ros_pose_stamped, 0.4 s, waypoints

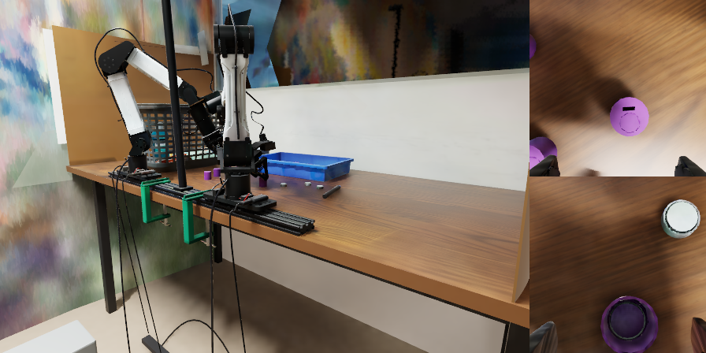R 245 -103 40, 54 -18 -82, -32 -95 -1, 62. L 239 87 95, 37 -25 -89, -56 -83 0, 52. Camera -519 -792 242, 74 64 -20, 66 -75 0
right_pose: {position: {x: 0.2448, y: -0.1029, z: 0.0396}, orientation: {x: 0.941, y: -0.156, z: 0.296, w: 0.046}}
right_gripper: {position: 0.0619}
left_pose: {position: {x: 0.2393, y: 0.0865, z: 0.0947}, orientation: {x: 0.930, y: -0.287, z: 0.219, w: 0.068}}
left_gripper: {position: 0.0519}

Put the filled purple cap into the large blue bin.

right_pose: {position: {x: 0.2469, y: -0.1051, z: 0.0277}, orientation: {x: 0.943, y: -0.157, z: 0.287, w: 0.053}}
right_gripper: {position: 0.0625}
left_gripper: {position: 0.0522}
